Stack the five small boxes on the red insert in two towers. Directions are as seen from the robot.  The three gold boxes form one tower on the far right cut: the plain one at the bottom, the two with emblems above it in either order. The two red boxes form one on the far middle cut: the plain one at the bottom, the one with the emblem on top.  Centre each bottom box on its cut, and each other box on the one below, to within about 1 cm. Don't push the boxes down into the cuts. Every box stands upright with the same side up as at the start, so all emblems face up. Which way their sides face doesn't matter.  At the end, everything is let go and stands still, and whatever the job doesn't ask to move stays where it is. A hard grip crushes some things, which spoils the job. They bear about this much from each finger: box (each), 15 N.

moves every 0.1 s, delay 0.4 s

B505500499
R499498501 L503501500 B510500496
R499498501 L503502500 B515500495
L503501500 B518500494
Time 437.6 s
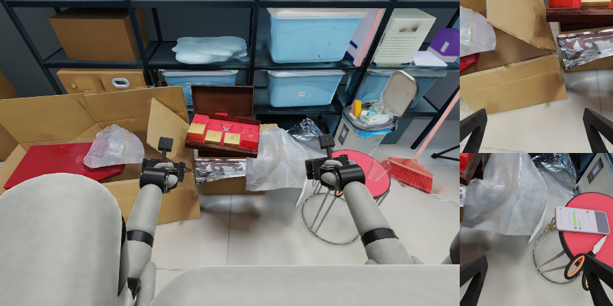C546 R581654386511565575598481502090e573602268 L441655385485566574598521501089e454602268

L502501500 B519500494
B519501494
B519501494
B519501494
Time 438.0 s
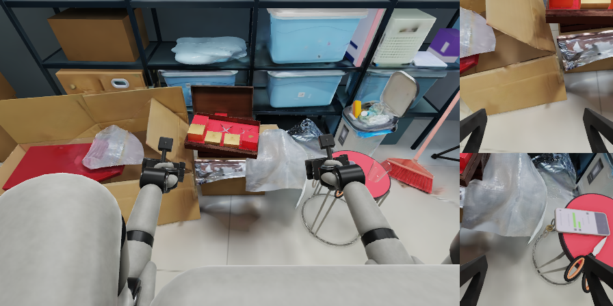C546 R581654387511565575598481502090e573602269 L441655386485566574598521501089e454602269

B520500493
B520501493
B520501494
B520501494
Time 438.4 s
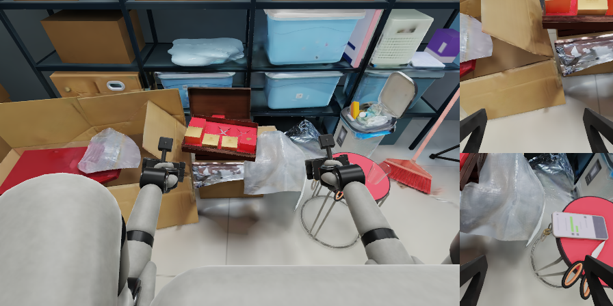C546 R580655387511565575598481502090e572604269 L440656385485566574598521501089e453604268

B519500494
B519500494
B519500493
B519500493
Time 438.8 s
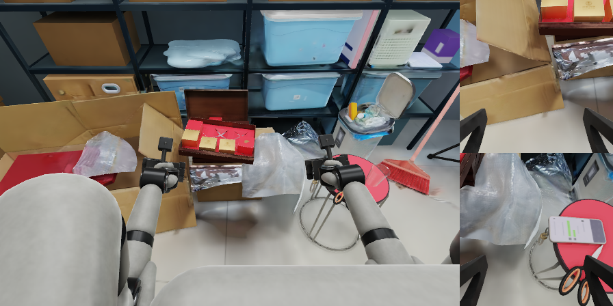C546 R582656388511565575598481502090e573605270 L442658387485566574598521501089e454605270

B519500493
B519500494
B519500494
B520500494
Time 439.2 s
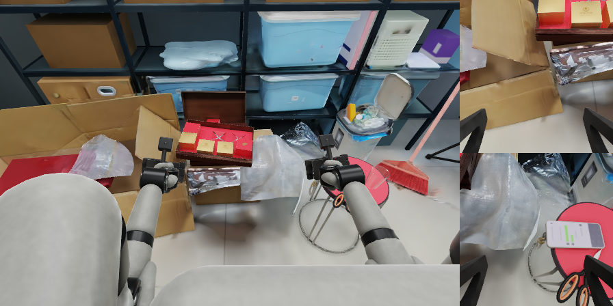C546 R584652384513565575598481499090e572601266 L444654387487566574598521498089e453601269

B520500494
B520500494
B520499494
B519499494
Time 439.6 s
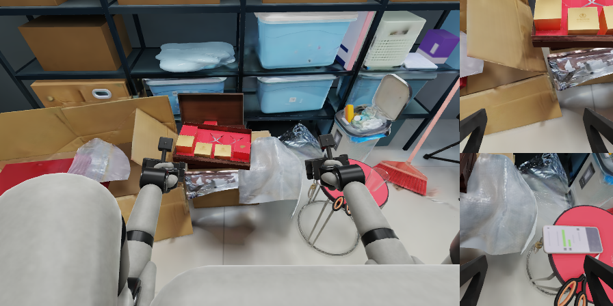C546 R581655386512565575598481501090e572604268 L441656386486566574598521501089e453604269

B519499493
B519499493
B519499493
B520499494
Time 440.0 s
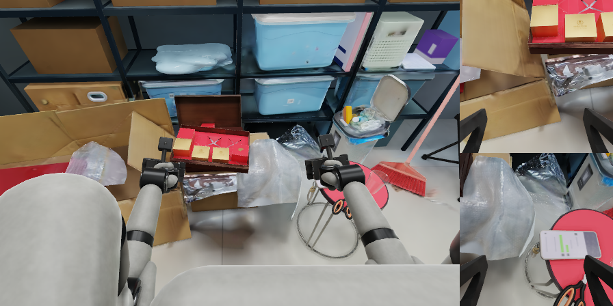C546 R582657386512565575598481502090e574605268 L442658385486566574598521501089e455605268

B520500494
B520500494
B520500494
B519499494
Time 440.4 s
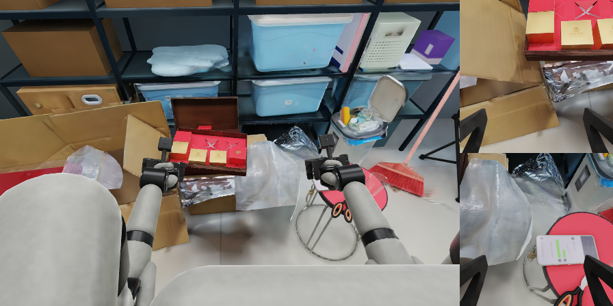C546 R582654388512565575598481501090e573603270 L442655388486566574598521500089e454603271

B519499494
B519499494
B519499493
B520500493
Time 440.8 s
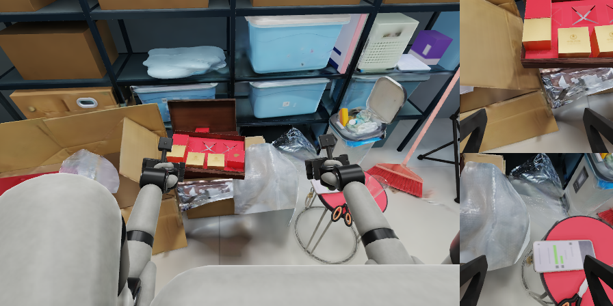C546 R583655388511565575598481502090e575604270 L443656387485566574598521501089e456604270

B520500493
B520500494
B520499494
B519499494
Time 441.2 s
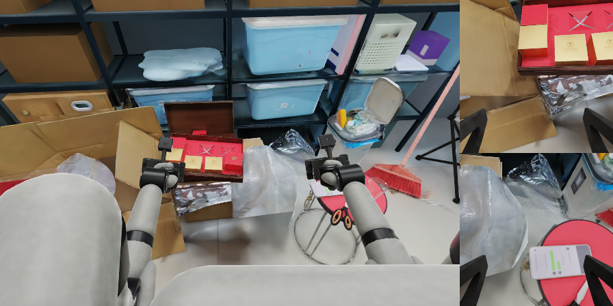C546 R579658385512565575598481501090e569606267 L439659385486566574598521500089e450606268

B519499494
B519499493
B519500494
B520500494
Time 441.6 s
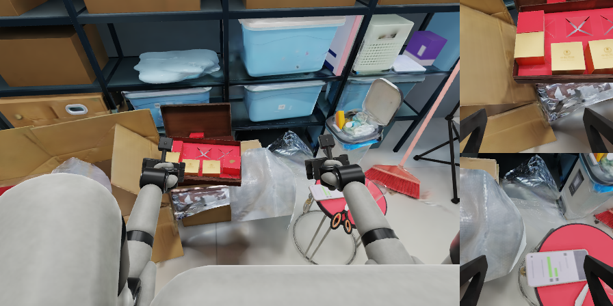C546 R583654386511565575598481502090e574603268 L442656385485566574598521501089e455603268

B520500494
B520499494
B519499493
B519499493
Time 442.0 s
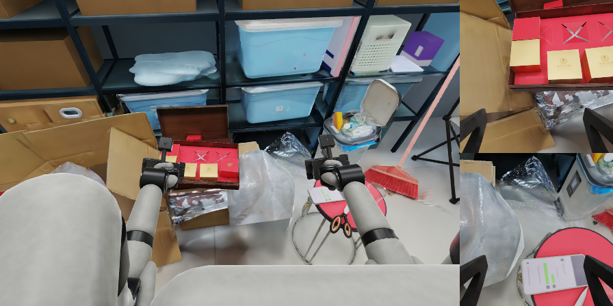C545 R584652388512565575598481501090e575601269 L444654387486566574598521501089e456601270

B519499493
B519500494
B520500494
B520500494
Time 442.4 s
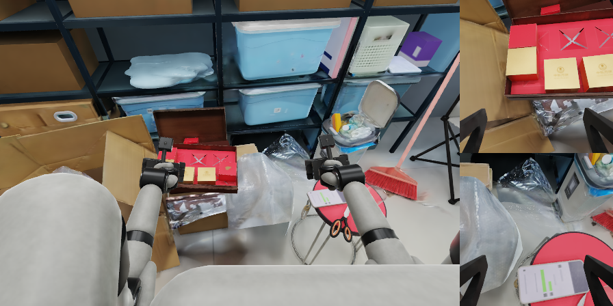C546 R586654388511565575598481503090e578603270 L445656385485566574598521502089e459603269

B520499494
B520499493
B519499494
B519500494
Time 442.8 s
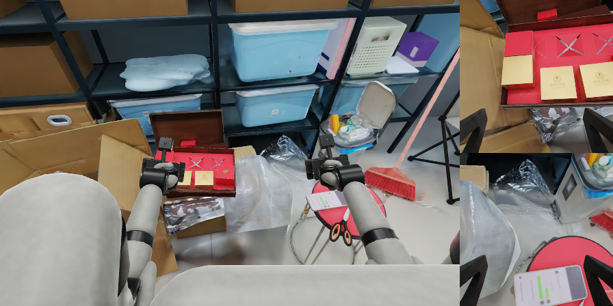C546 R583656391512565575598481502090e574605273 L443657391486566574598521501089e455604274

B519500494
B519500494
B520499493
B520499493
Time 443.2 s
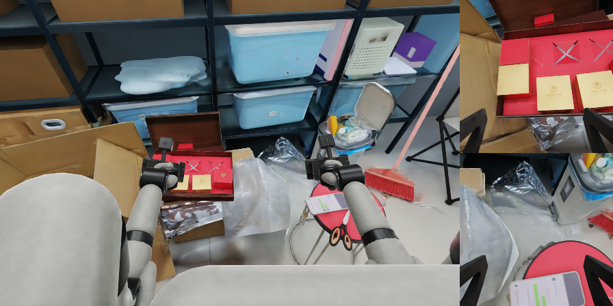C546 R582655388512565575598481501090e574604270 L442657388486566574598521501089e455604271

B520499494
B520499494
B520500494
B519500494
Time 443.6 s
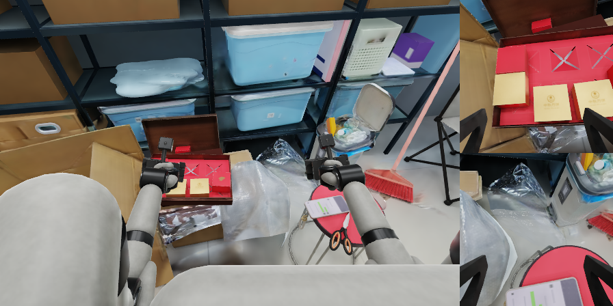C546 R583655384512565575598481501090e574604266 L443657383486566574598521501089e455604266

B519500493
B519500493
B519499494
B520499494
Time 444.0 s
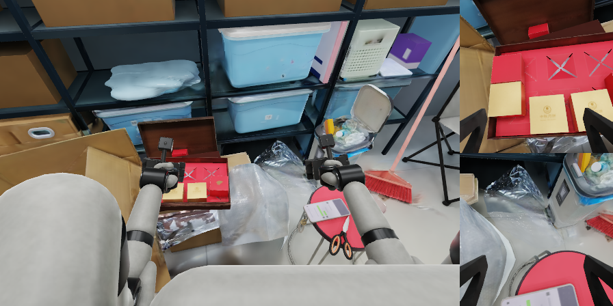C545 R576654391511565575598481502090e568603273 L436656390485566574598521501089e449603272

B520499494
B520499494
B520500494
B520500493
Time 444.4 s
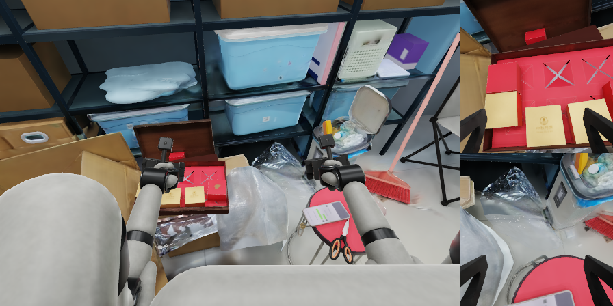C546 R580656387511565575598481502090e571605268 L439657385485566574598521501089e452605268

B520500493
B519500493
B519499494
B519499494
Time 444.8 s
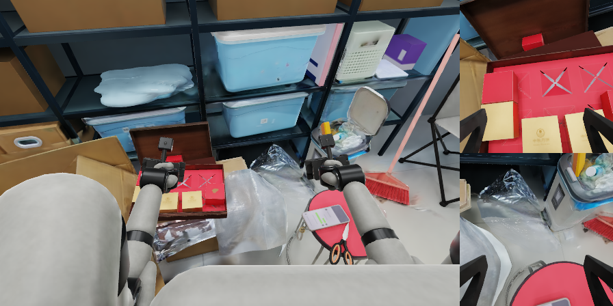C546 R583656386511565575598481502090e575605267 L443657384485566574598521501089e456605267

B519499494
B520500494
B520500494
B520500494
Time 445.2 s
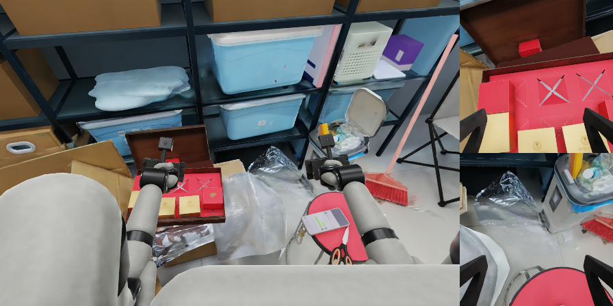C546 R584655386512565575598481501090e575604268 L443657386486566574598521501089e456604269

B520500494
B520499493
B520499493
B519499493
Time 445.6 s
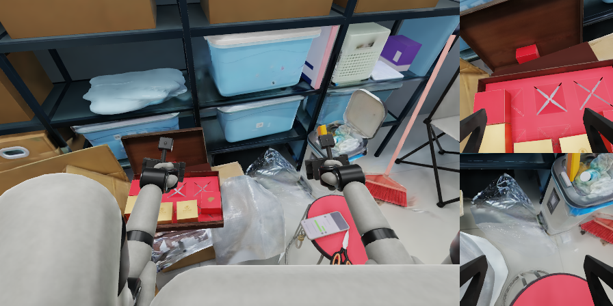C546 R584656383511565575598481503090e577605265 L443658381485566574598521502089e458605264

B514499496
B509500498
B505500499
hold
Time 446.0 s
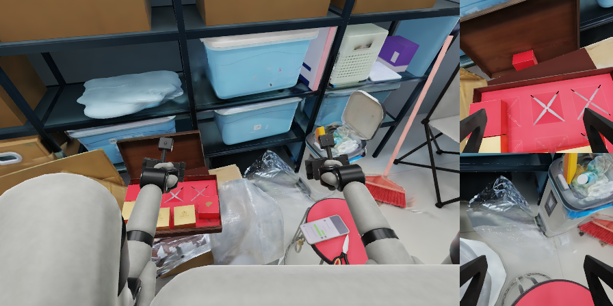C546 R582653386511565575598481502090e574602268 L442655385485566574598521501089e455602268

hold
hold
hold
L492508499497499499500
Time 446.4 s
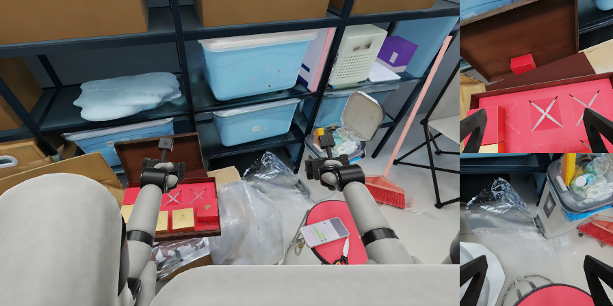C546 R582653386511565575598481503090e574602267 L441655383485566574598521502089e455602266

L483515499495498498500
L474521499493497497500
L472519502492496497500
L476515503493497497500
L477514505494497497500
L475517504493497497500
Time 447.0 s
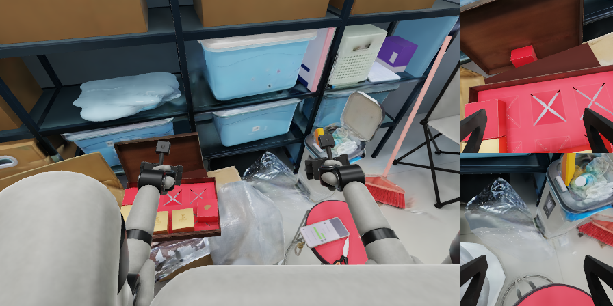C546 R581653385511565575598481503090e574602267 L436662381484571568598519503089e454600269

L476516504494497497500
L476511507495497498500
L487504508498499498500
L488504506498499498500
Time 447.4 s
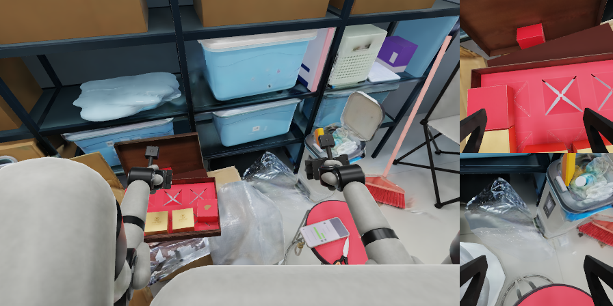C546 R581653385511565575598481503090e574602267 L425672380485580558599514506089e453594279

L492503510499500499500
R500503501 L489511503497499499500e509510514
R502507499 L492509505497499499500e508514509
R502502499 L492517497496499498500
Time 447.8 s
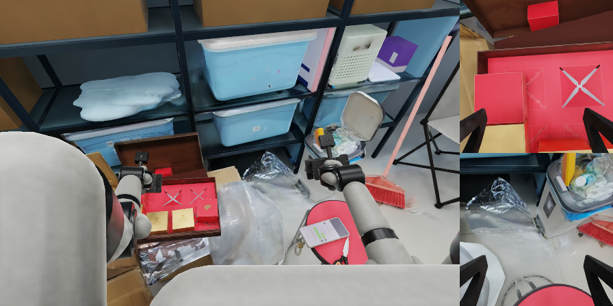C546 R581653386511565575598481503090e574603267 L418676380485584552599512509089e453585290

R501497500 L497514504497500497500
L488515500497498498500
L488512502496498499500
L487513501496499499500
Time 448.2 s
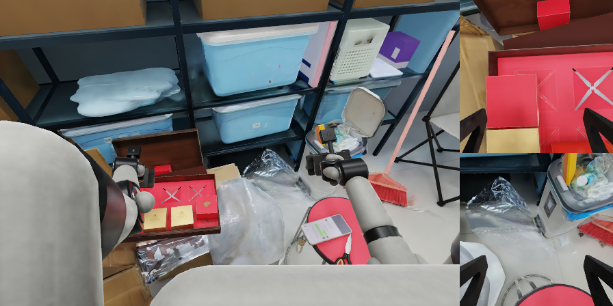C546 R579650386511565575598481503090e573606267 L411675382485586549599512509089e452582296

R500496501 L492511502497499499500
R500495501 L490511501497499499500
R499496500 L489512501497499499500
R499496500 L487512501497499500500
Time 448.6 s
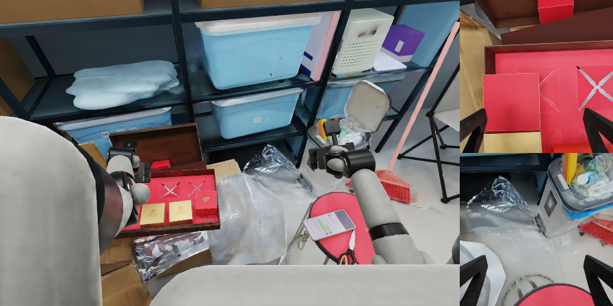C545 R584641386510565575598481503090e579603268 L412668382486588545599510511089e455577298

R499498499 L488511500497499500500
L491509502497499500500
R500498499 L491506503
R500495500 L492507502498500500500
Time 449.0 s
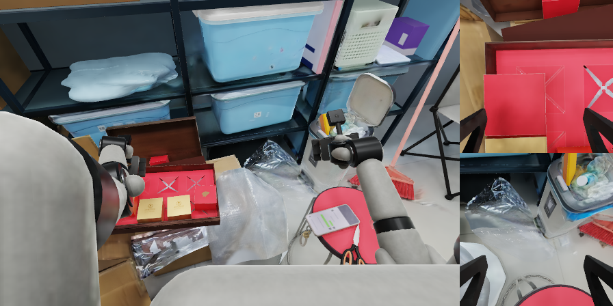C546 R579632387511565575598481502090e575603270 L405663384488590541599508511089e449574301

R500495499 L493509498
R499495500 L492508499498499500500
R500498499 L494505500
R500497500 L497503501
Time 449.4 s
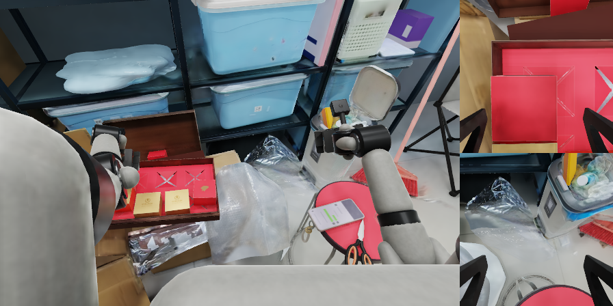C546 R582624382512565575598481501090e578602267 L404657381489592538599507512089e449571299

R500497499
R499495500
R500496500 L499498501
L499498501
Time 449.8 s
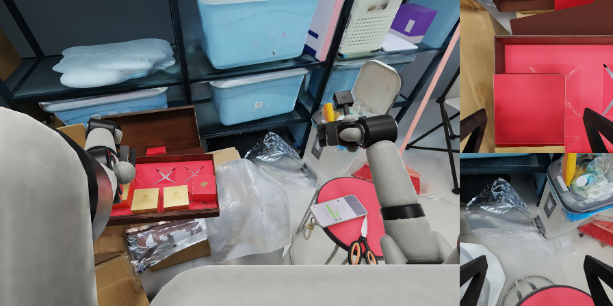C545 R581616388511565575598481502090e579599273 L401652383488592537599507514089e448566302

hold
hold
hold
hold
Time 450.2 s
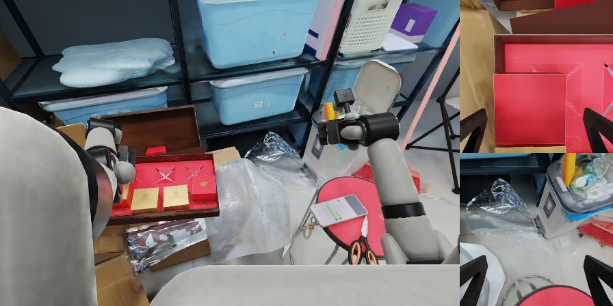C545 R581614388511565576598481502090e579598273 L401651383488592536599507514089e448566302

L497501500501500500500e498505498
L490502501504499501500e495514492
L483503502508498502500e492524484
L482510496509497502500e490533476
L488514492509499502500e489538470
L497512493509501502500e490537467
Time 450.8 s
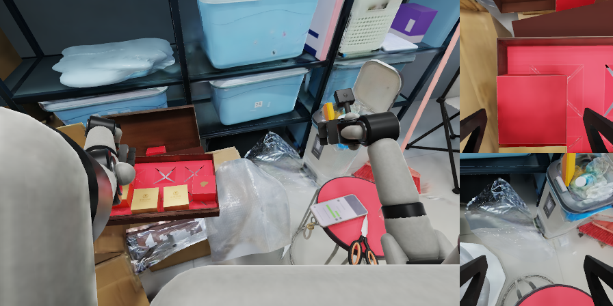C545 R581614387511565575598481502090e579598273 L400649385487592538599509513089e448568301

L506509494509502501500e491533467
L511508494507503500500e493526471
L509507494504502500500e495517480
L502504497e498508491
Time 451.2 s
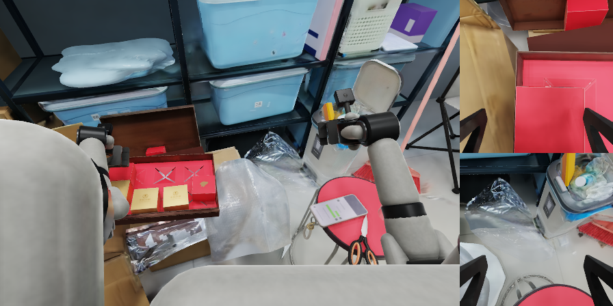C545 R581614387511565575598481502090e579598273 L395650385484586549598509516089e444578293

L499501500
hold
hold
hold
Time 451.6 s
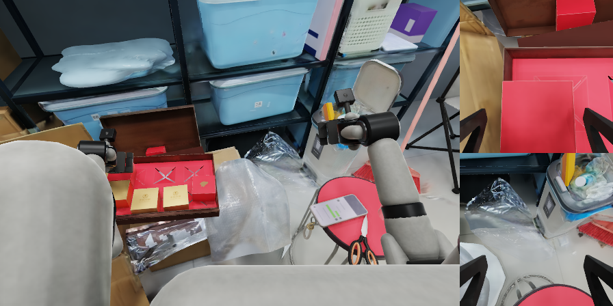C545 R581614387511565575598481502090e579598273 L399652383486582556599508513089e442587284

hold
hold
hold
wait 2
L500509499
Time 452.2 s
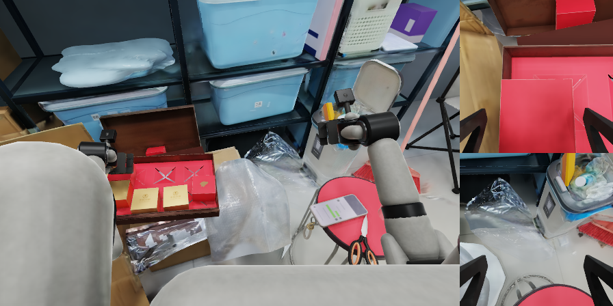C545 R581614387511565575598481502090e579598273 L399652383486582556599508513089e442587283

L500517498
L499524495
L500523497
L500515497
L501502502
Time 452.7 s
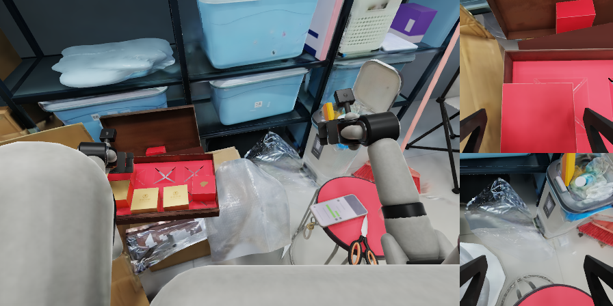C545 R581614387511565575598481502090e579598273 L399652384485580558599509513089e442587283

L500498503501500500495
L500499501500500500495
L500500500500500500494
L501501500500500500494
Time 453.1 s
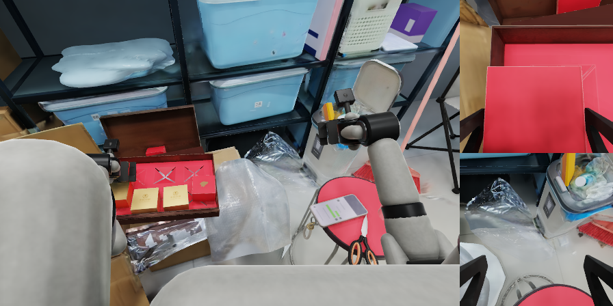C545 R581614387511565575598481502090e579598273 L399661381486582556599508514089e443586285

L501503499500500500494
L501503499499500500495
L500502499
L500502499
